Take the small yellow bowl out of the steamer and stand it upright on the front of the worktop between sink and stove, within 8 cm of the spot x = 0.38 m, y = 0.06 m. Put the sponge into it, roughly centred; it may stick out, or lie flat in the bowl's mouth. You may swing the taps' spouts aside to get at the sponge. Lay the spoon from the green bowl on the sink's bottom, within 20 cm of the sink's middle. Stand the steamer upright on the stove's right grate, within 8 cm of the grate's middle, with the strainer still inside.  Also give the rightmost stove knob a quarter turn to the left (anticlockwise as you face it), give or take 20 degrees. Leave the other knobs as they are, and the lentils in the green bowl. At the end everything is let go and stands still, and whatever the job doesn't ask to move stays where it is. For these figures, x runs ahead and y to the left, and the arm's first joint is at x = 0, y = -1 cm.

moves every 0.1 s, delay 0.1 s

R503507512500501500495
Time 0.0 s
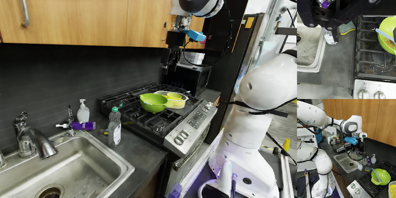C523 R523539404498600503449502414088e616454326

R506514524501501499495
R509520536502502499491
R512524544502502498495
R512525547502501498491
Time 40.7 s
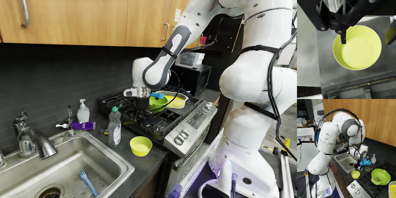C523 R501613406512598485569481430067e566460394

R462507551495475504500
R454509549495476504506
R449511546496476504500
R443513541496477504506
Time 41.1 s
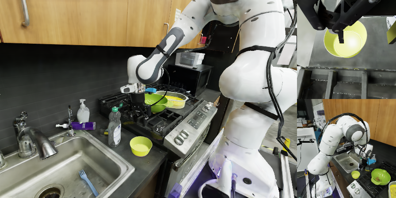C523 R496612418516597484585478452074e566466401

R440515536497478503500
R439519533497479503506
R440522533498480503500
R441526532498482502500
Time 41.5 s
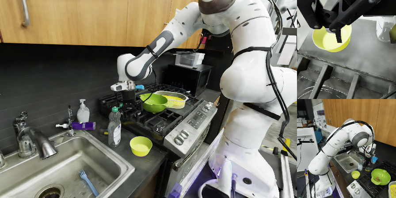C523 R483613424519597484594478476080e560475408

R444529532499484502500
R456526528500490502500
R460527526500493502500
R465526525501494501500
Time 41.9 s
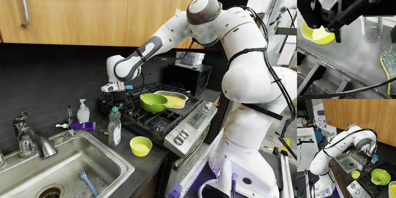C523 R471617428521597484597478493082e552485411

R466525525501495501500
R470523523502497501500
R472522521
R476521520
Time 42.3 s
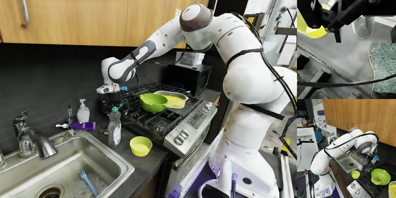C523 R464620431522596484597478499082e547491413

R479520520
R481519519503501501500
R482518519503501501500
R482518519503501501500
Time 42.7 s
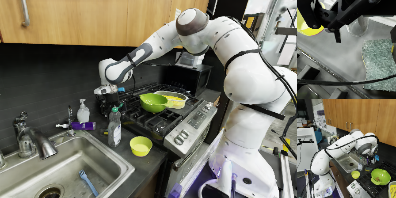C523 R461622432522596484598478500082e544495413

R482518519503501501500
R485517517503501501500
R487516516503501501500
R490515516503502501500
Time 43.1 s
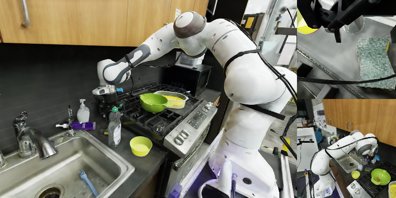C523 R458624432522596484598478500082e543497413

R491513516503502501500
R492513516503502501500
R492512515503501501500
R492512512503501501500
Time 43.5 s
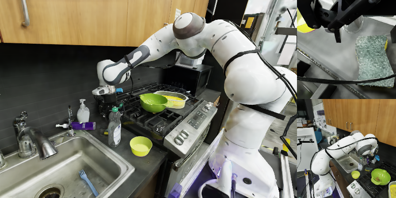C523 R458624433521596484598478500082e542498413

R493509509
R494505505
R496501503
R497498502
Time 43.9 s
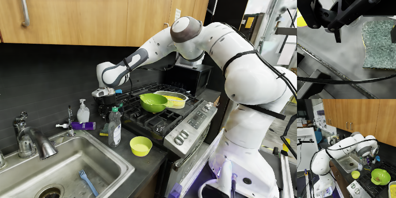C523 R457628436521597486598478499082e540502413

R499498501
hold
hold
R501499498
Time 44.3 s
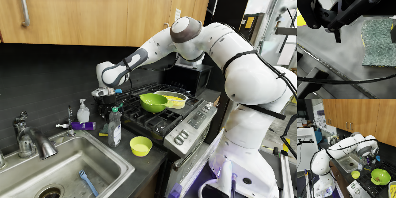C523 R456627437521597486598479499082e540502413

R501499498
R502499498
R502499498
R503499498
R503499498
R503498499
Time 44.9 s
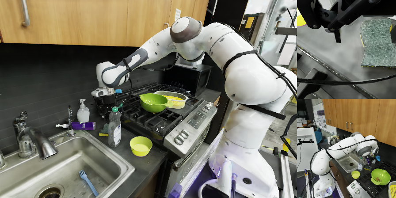C523 R455628436520597486598479498082e540502413

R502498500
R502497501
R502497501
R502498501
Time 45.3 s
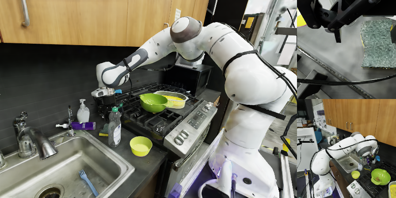C523 R456628436520597486598479498082e540502413

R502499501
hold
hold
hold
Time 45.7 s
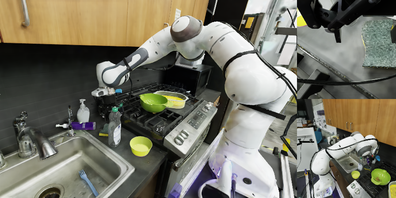C523 R456627436521597487598479498082e540501413

hold
R487508497496497505500
R474515494492494510500
R473527491489491514500
R476537488486490516500
R483541490488493513500
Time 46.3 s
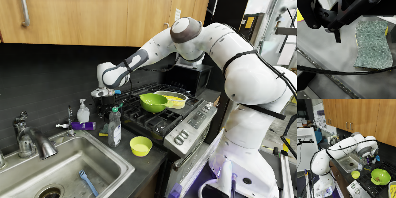C523 R452630435514598485599486505082e541503414

R488539492490496509500
R490530494493498505500
R489522495495499503500
R488513498496499503500
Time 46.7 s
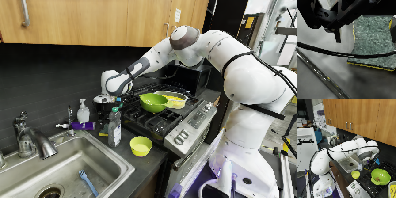C523 R452640433508597479599494509082e542510417

R488509500497499502500
R489507501497499502460
R489506500497499502460
R489506500497499502460
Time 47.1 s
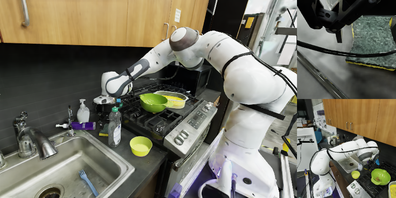C523 R452641433507597479599494509074e542511417

R490507499497499502460
R491506500497499501460
R493505500498500501460
R495503500499500500460
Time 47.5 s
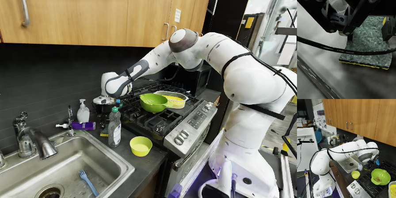C523 R450642433506597477599496510048e542513417

R497503500499500499460
R499503500500500499460
R500502500
R501502500
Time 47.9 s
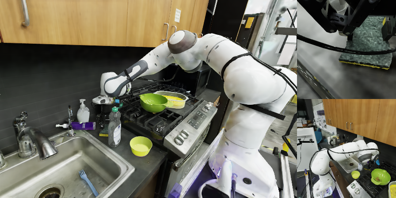C523 R449642433506597476599496510048e541514417

R501502500
R502502500
R502498500
R503494501
R506477503
R508461506
R511450507
R516444509
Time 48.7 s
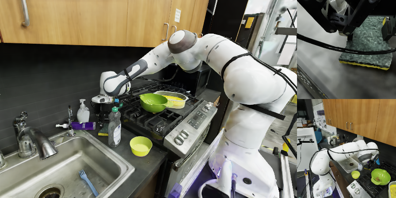C523 R447639433505597476600498510048e541513417

R519453506
R521467501
R521479497501499497490
R520486495500499497490
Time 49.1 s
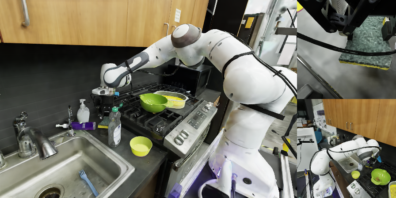C523 R446630436504597476600499509048e543508417

R519487496
R518487498
R517487497
R513489495
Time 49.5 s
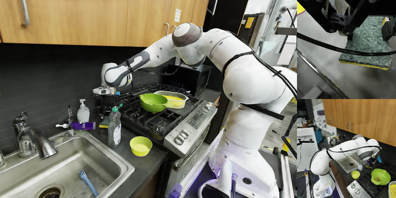C523 R448629437504597476600498509048e544507417

R509493491
R505498491
R502501493
R500503497
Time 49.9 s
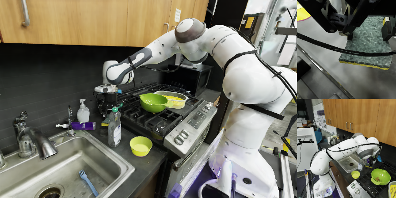C523 R451626436506597476599496510048e546503417

R498503500
R497502502
R497502503
R497502503
R497502503
R497502503
R496502502
R496502502
R497502502
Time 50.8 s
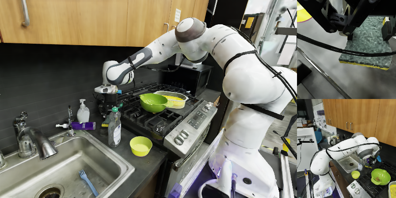C523 R452626435507597476599496511048e546502417

R497503501
R497503500
R497503500
R497502499
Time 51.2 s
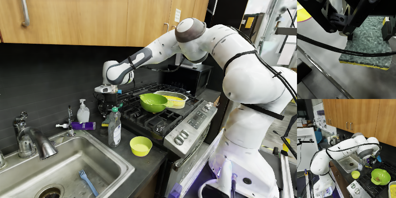C523 R452626435506597476599496510048e546503417

R497502499
R498501499
hold
hold
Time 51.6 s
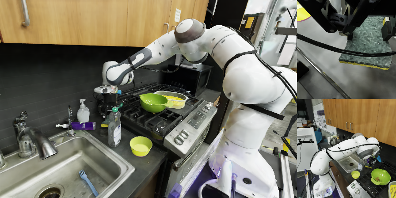C523 R451627435506597475599496510048e546503417

hold
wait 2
R509483503501503500490
R517466504501507500490
R531458504501511500490
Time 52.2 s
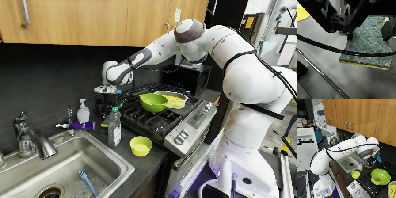C523 R451626435506597476600496508048e546502417

R545455502500514500490
R557464498500517499490
R564474493500518499490
R566483486500520499490
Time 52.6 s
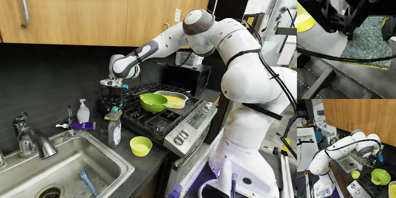C523 R458616440501597475600498493048e554493417

R565488481500521499490
R564489474500522498490
R563488471500522498490
R562488467501523497490
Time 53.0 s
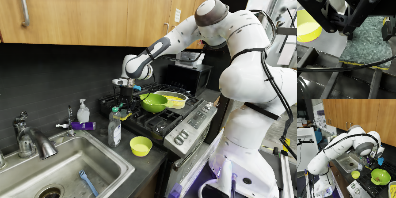C523 R472615438494596474596498471048e565483416

R562488465501523497490
R558488458501523497490
R554489454501522497490
R549490450502522497490
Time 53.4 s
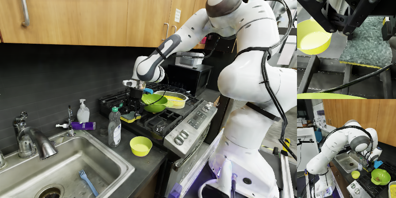C523 R484614431488596476586498449048e573474411

R545491448502521497490
R539492445502520497490
R535494444502519497490
R530497444502517497490
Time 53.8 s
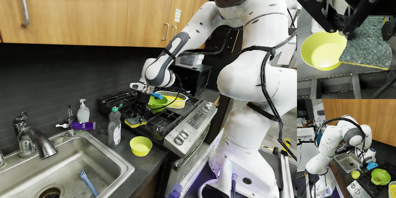C523 R492613420484596478574497433048e575466404

R527499445502515496490
R523510452503511496490
R519517460503507497490
R515516472503504497490
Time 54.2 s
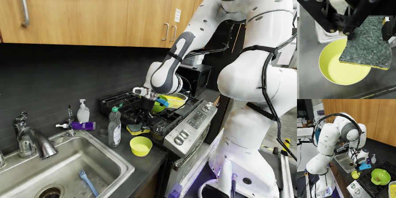C523 R497616404481596481561496421048e572462398

R512517482502501498490
R509518489
R508519491
R506516490
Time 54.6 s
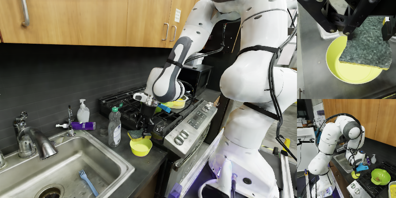C523 R499621400482597484558497419048e565463397

R503515489
R501513491
R500512492
R500512492
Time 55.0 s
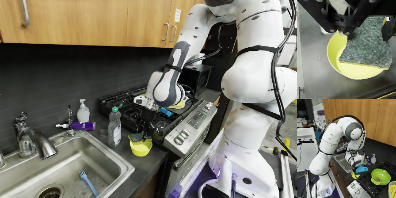C523 R500625399482597484558497419048e562465399

R500509492
R500509492
R500510492
R500508492
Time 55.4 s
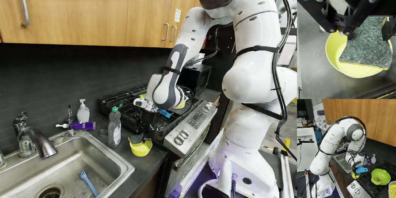C523 R500627399482597484558497419048e560467400

R500506492
R500504492
R500502492
R501501493
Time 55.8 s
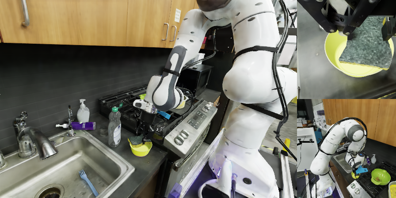C523 R499629399482597484558497419048e559468401

R501501494
R501500496
R501500497
R501499498
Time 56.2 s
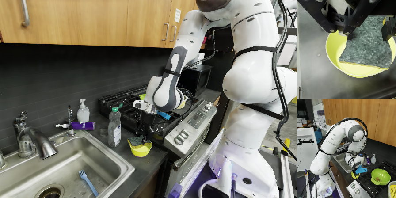C523 R499629398483597483559497419048e558469401

R501499499
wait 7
R501499499500500500518
R501499499500500500518
R501499500500500500518
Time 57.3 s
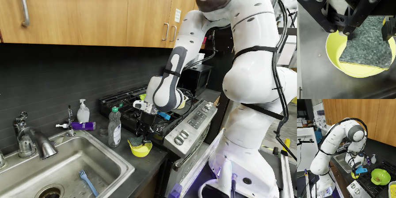C523 R499630397483597483559496420050e558469401

R500499501500500500512
R500499502
R499499502
R500499502
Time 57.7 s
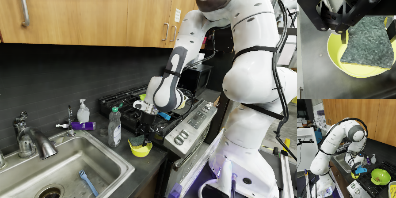C523 R500630397483597483559496420066e558469401

R500499502
R500499502
R500499502
R500499502
hold
R503480500
R506461499
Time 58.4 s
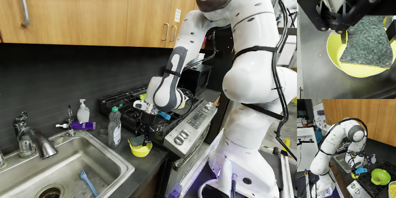C523 R499629397482597483559496419066e560468401

R513445510501501499500
R524436523501501497500
R531440542502505496500
R534447553502507496500
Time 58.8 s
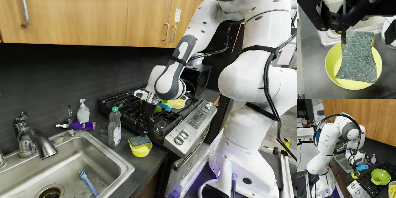C523 R497617399478596482558498418066e571462398

R532454557501509497500
R527458556500510498500
R518464549500509499495
R511467544499508500495
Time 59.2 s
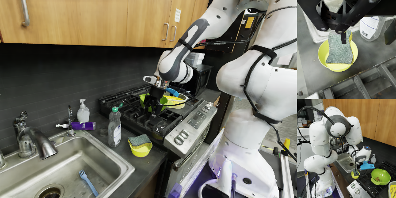C523 R506602416478597486549499413066e586453387

R508470540499508500495
R508471540499508500500
R509472541499509501500
R511474543500509501500
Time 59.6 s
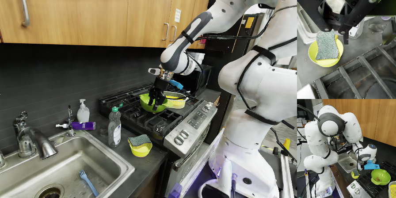C523 R511594428476597489539499408059e591451382

R513476543499509501500
R514478543499510502500
R516481543499510502495
R517483543499510502495
